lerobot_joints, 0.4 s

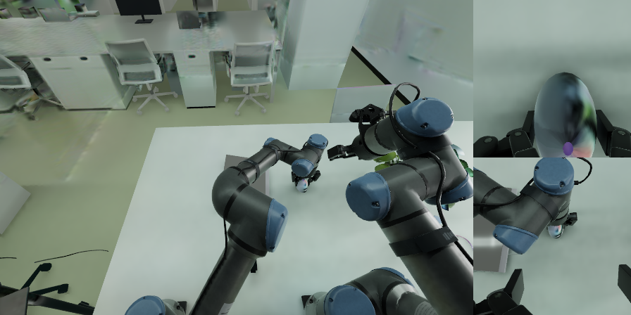R joints -72 -55 -112 -76 82 15, 380 -339 421, 47 0 -88, 0 -100 0, 88. L joints -128 -145 -55 -70 90 -39, 558 -331 18, 0 0 -100, 0 -100 0, 58. Camera -64 18 935, 67 -1 -74, -4 -100 -2
{"right_j1.pos": -72.4, "right_j2.pos": -54.9, "right_j3.pos": -112.4, "right_j4.pos": -75.9, "right_j5.pos": 81.9, "right_j6.pos": 15.0, "right_grip.pos": 100, "left_j1.pos": -128.2, "left_j2.pos": -145.4, "left_j3.pos": -54.9, "left_j4.pos": -69.9, "left_j5.pos": 90.2, "left_j6.pos": -39.0, "left_grip.pos": 66}

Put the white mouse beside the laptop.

{"right_j1.pos": -72.4, "right_j2.pos": -54.9, "right_j3.pos": -112.4, "right_j4.pos": -75.9, "right_j5.pos": 81.9, "right_j6.pos": 15.0, "right_grip.pos": 100, "left_j1.pos": -128.2, "left_j2.pos": -145.3, "left_j3.pos": -54.6, "left_j4.pos": -70.3, "left_j5.pos": 90.2, "left_j6.pos": -39.0, "left_grip.pos": 85}
